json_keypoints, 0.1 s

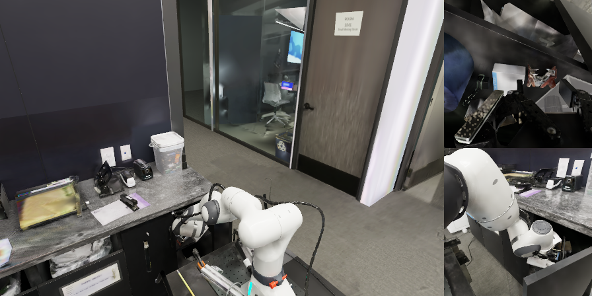R 757 35 -328, 43 15 -89, -46 89 -7, 52. Camera -542 554 923, 77 -49 -40, -54 -84 0
{"arm": {"points": [706.0, 17.2, -221.1, 773.8, 3.3, -325.5, 741.1, 66.9, -330.5]}}

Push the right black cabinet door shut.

{"arm": {"points": [686.8, 13.9, -212.0, 754.1, -0.7, -316.5, 722.2, 62.4, -321.8]}}
